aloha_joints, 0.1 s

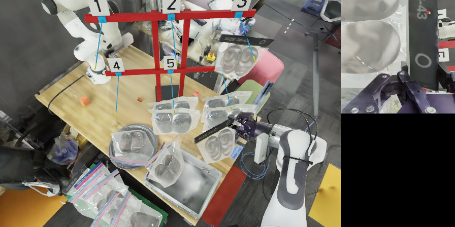R joints 11 -6 -52 -105 65 101 3, 563 -217 616, 68 64 -36, 40 8 91, 45. Camera 190 140 1439, 49 -12 -86, -22 -98 1
[0.191, -0.112, -0.913, -1.840, 1.137, 1.768, 0.044, 0.51]

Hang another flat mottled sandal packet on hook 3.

[0.172, -0.147, -0.911, -1.766, 1.131, 1.833, 0.180, 0.05]
